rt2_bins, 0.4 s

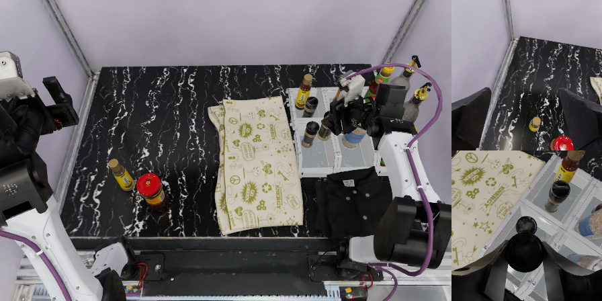R 376 -275 201, 70 51 -50, 59 -81 0, 41. L 230 380 462, 96 21 -20, 22 -98 1, 86. Camera -177 6 953, 51 2 -86, 0 -100 -2

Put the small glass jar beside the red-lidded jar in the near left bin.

0 128 128 102 128 128 128 255 128 128 128 128 128 128 0
